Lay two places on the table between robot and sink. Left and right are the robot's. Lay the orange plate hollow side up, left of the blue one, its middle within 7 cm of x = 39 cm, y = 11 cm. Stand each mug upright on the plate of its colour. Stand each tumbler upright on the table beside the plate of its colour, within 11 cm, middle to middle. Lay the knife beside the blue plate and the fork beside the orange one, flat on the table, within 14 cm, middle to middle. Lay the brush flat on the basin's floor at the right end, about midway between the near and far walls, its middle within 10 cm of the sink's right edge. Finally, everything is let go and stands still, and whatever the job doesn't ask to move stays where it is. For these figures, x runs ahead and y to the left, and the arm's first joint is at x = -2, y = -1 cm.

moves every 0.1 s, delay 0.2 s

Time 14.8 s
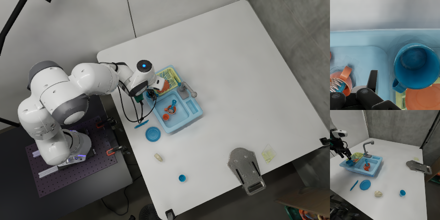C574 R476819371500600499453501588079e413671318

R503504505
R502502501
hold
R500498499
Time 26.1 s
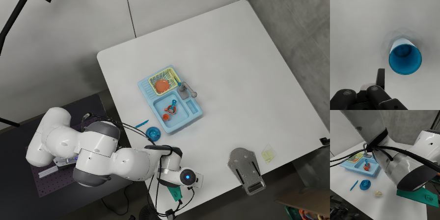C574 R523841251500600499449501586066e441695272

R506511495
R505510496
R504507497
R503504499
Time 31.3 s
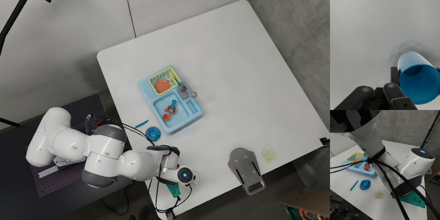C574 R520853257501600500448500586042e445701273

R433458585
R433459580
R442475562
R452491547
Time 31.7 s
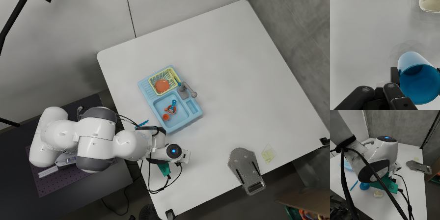C574 R507847284500600501448499585042e440690285

R467508524
R479519508
R488521498
R493521496
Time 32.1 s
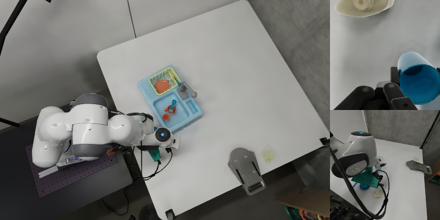C574 R495846300500600501448499585042e437685293

R496517498
R499512500
R501508501
R502504501
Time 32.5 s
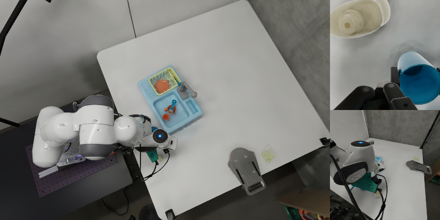C574 R493853299500600501448499585042e441689294

hold
R501498501
R500498501
R499498501
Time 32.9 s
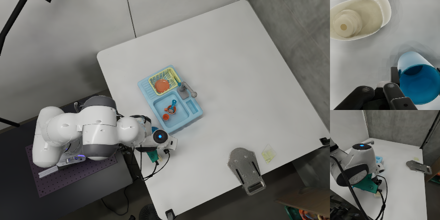C574 R493856299500600501448499585042e442692294

R499498501499501500517
R499499501499501500517
R499499501500500500517
R499499500500500500511
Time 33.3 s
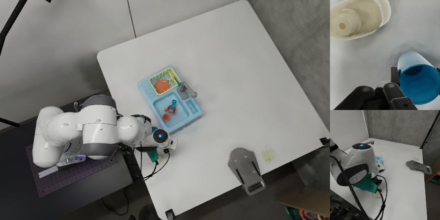C574 R493856299500600500449500586044e442692294

hold
hold
hold
hold
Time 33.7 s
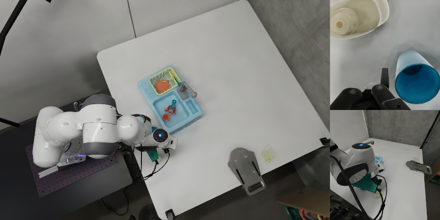C574 R493856299500600500449500586059e442691295

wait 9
R499499501
R499499501
R499483501
R499467501500501500500
R499440503500508501500
R497419505500514502500
R495421531500520503494
R493433557501524503494
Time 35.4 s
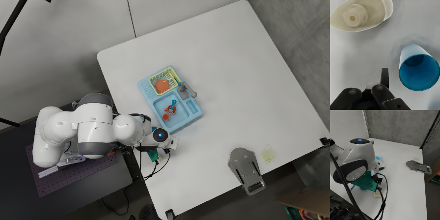C574 R495848298501600500452501588059e438686295

R491458583501525504493
R491479598501524504500
R493493601501523504500
R498499599501523504500
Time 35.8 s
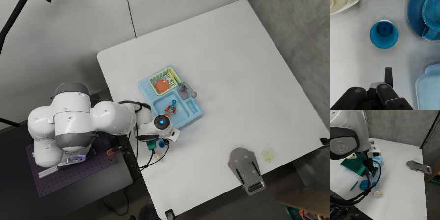C574 R495829313501600499471501596051e425675301

R503501597500524504495
R507504596500524504495
R509506597500524505494
R509507598500523505500
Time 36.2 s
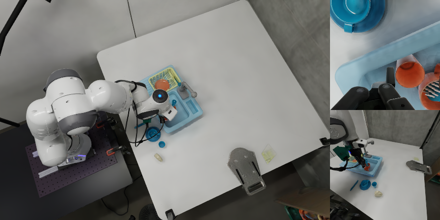C574 R493827342500600500493500600047e423675312

R509508599500523505500
R509508600500523505500
R509509598499523504500
R509509597499523504500
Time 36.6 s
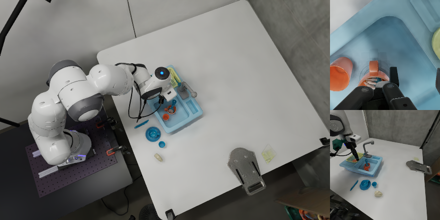C574 R494826370498600501514499599043e423680324

R508519579499521504493
R507528563499518504493
R506539539499513504495
R505546522499508504500
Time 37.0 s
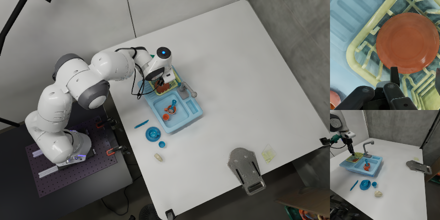C574 R495826395497600502534499594039e425688335

R503545513500505504500
R503540511500503503500
R502530513501503502500
R502522514501502501500
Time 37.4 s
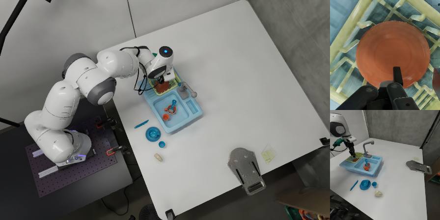C574 R496836400496600501541501591036e428696340

R502514513
R501509513
R500506513
R500505512
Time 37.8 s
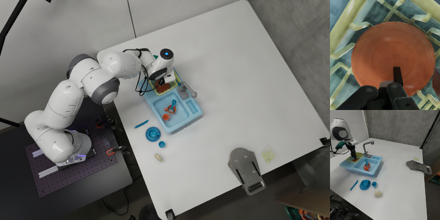C574 R497843400495600500541502591036e430701342

R499505512
R499506510
R499505506
R500503503
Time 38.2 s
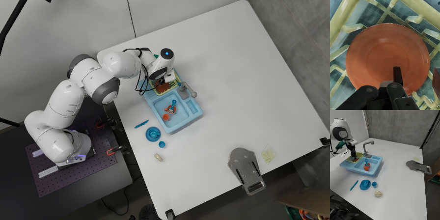C574 R497843402495600501542501591036e430702343

hold
hold
R499498498
R498498498
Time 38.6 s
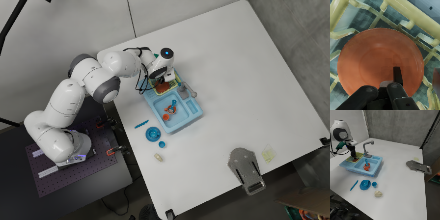C574 R497845404495600502543501590036e430704344

R498498498
R498498498
R498498499
R499498499
R499498499
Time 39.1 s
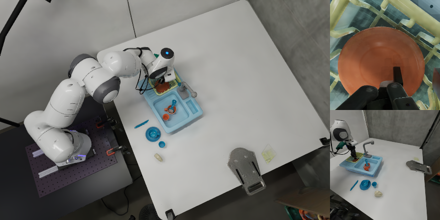C574 R497845403495600501543501590036e430704344

R499498499
R500501500
R500504501501498501500
R500508501
R500512501
R501512501
R501514502
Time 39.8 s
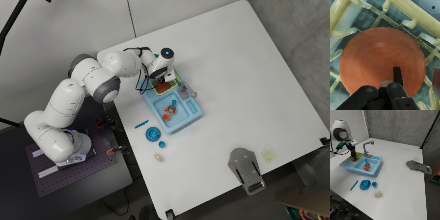C574 R497845403494600501543501591036e430704344

R502514503
R503513503
R503513504
R503513504
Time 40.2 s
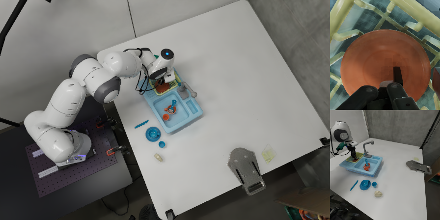C574 R496847402493600500542502591036e430705344

R503513504
R503513504
R504512504
R504510505
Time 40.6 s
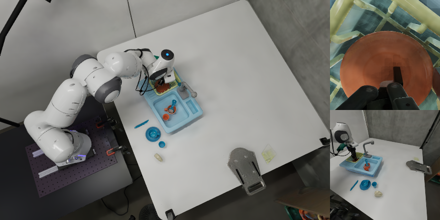C574 R496849402493600500542503591036e431706345

R504508505
R504507505
R504507505
R504506505
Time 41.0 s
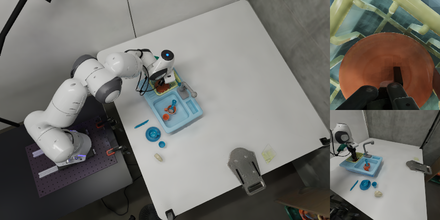C574 R495850402493600500542503591036e431707345

R503505504
R501503503
R500501502
hold
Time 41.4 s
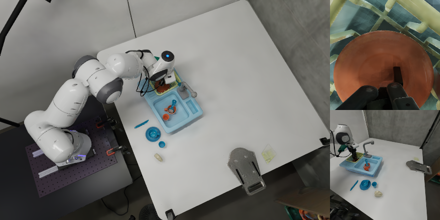C574 R496851403493600501541501591036e432709345

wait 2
R498501497497500500500
R497500494495500501500
R495500491492500502500
R494500489490500503500
R495499489489500503494
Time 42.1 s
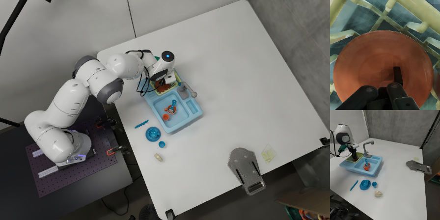C574 R497851403493600502541501591036e432709345

R497498489488500502494
R499497489488500502489
R501495489488500501494
R501492489489500501495
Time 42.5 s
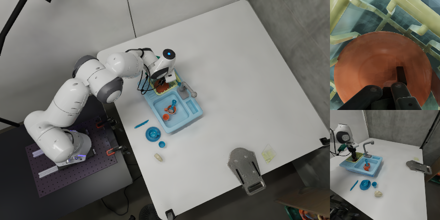C574 R495851403489599497540507591030e432710346

R501490488489501501500
R500486488490501501494
R500483488490501501494
R500480488490501500489
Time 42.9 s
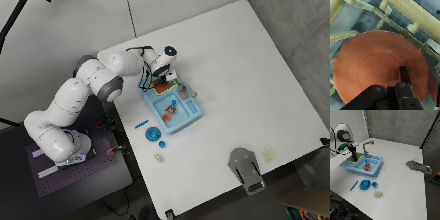C574 R495850403487599493540511591024e431711347

R500478487490501500494
R499474486489500501484
R499471485487500501489
R499465484487501501491
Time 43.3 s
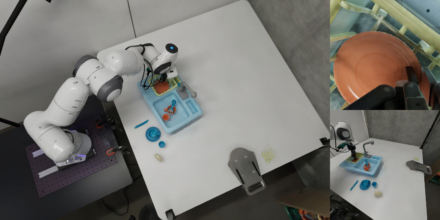C574 R495848404486599490539514591011e431711348

R498462483487501501495
R499455483487501501495
R499449483487501501500
R499439482489501500497
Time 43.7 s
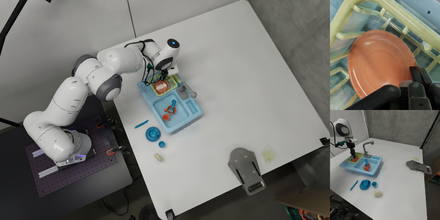C574 R495843403483597485538520590004e430711348

R498432481491501499497
R498445482492501498497
R497460482493502498497
R495477481493502498497
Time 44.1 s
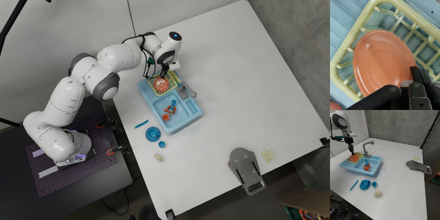C574 R495829402481596480536526589003e429706347

R494487480493502498497
R494490481493501498497
R496488482493501498497
R496487486494501498497
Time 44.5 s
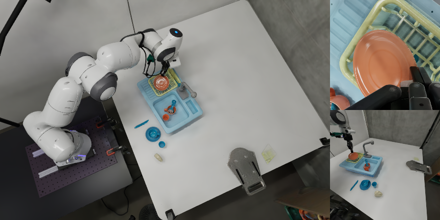C574 R495824402481596479537527589003e427703346

R497488491496501498497
R498492495
R498497497
hold
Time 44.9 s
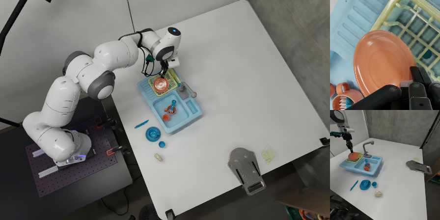C574 R494821398482595474538531587003e426701346

R501503500
R502503502
R503503503
R503502503
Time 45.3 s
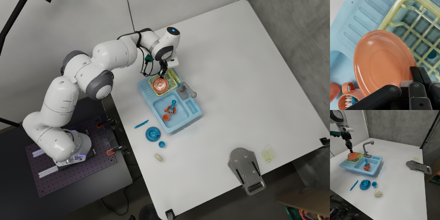C574 R493821397482595473538531587003e425699346

R503502503
R503502503
R503502503
R503502503
R494494499499495500497
R485485496497490500497
R460490486494483499497
R434495476492479500497
R414502467491476500497
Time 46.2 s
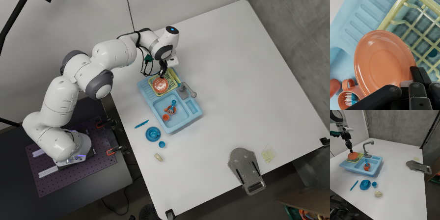C574 R493820397485594471535533588003e423698346

R405506462491474500497
R402507457492474500497
R402506455492474499497
R405510455492474499497
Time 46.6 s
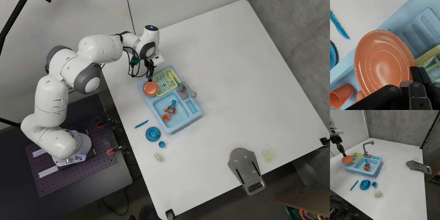C574 R472823391494590458514543589003e413690347

R408513456492473499497
R433533467491473499497
R458551478491472499497
R485559490492477499497
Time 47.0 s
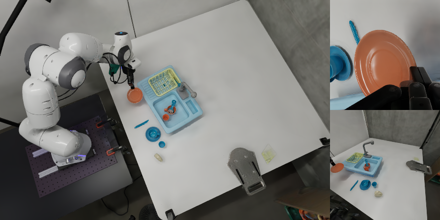C574 R446828381508585448490553584003e402683347

R503564498493481500497
R510557502495487500497
R513549506497491500497
R511537506498495499497
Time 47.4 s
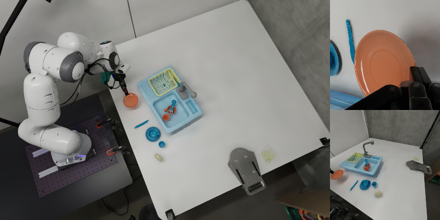C574 R438843377523580444470560574003e398689354

R508529506499497499497
R506521505
R504517505
R504513504
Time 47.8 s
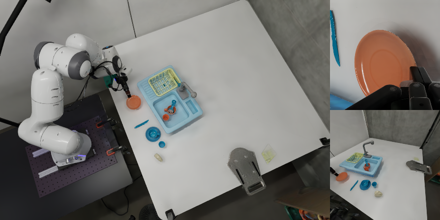C574 R440854377525579444467562571003e400698360

R503511503
R503508502
R503506501
R503503500501499499515
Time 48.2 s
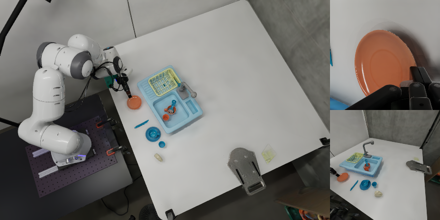C574 R441857378526578443466562571003e401701362

R504501498501499499515
R502500498501500500515
R501500498501500500505
R500500498
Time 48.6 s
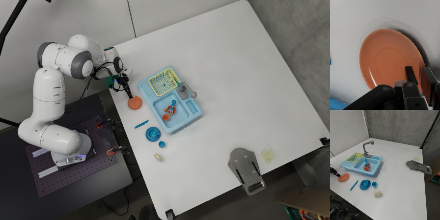C574 R442858378526578444466562571016e401702362

R499500498
R499500498
R499500498
R499500497
R499500497
R499500497
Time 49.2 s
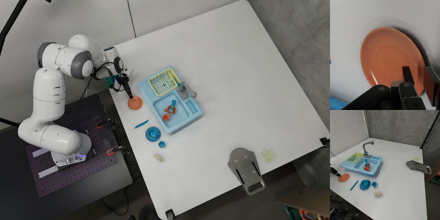C574 R442858378527579444466562571018e401702362

R499499498
R499498499
R499498500
R500498500
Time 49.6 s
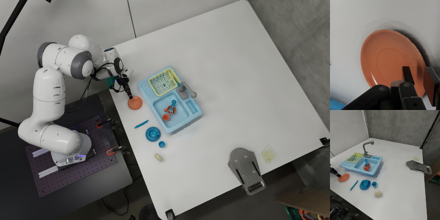C574 R442859377526579444466562571018e401702362

R500498500
R497487507
R493477514
R492461516502505497500
R491447513502510495500
R492428506505519491507
R493415500508526488507
